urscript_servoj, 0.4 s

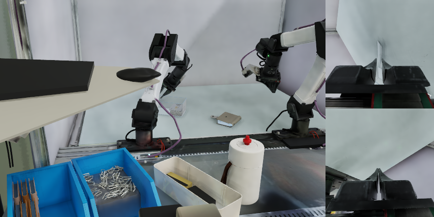R joints 14 66 49 -52 7 -58, 240 -301 124, 38 -4 -92, 87 -33 37, 0. L joints -27 136 109 -41 -35 13, 495 170 43, 53 36 -77, -36 -72 -59, 13. Camera -1033 393 534, 93 -14 -35, -15 -99 0
servoj([0.2413, 1.1521, 0.8605, -0.9112, 0.1278, -1.0121]) # right
rq_move(255) # right
servoj([-0.4689, 2.3772, 1.9051, -0.7188, -0.6028, 0.2211]) # left
rq_move(216) # left

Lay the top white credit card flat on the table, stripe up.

servoj([-0.4950, 2.3981, 1.9442, -0.7973, -0.5820, 0.1587]) # left
rq_move(211) # left
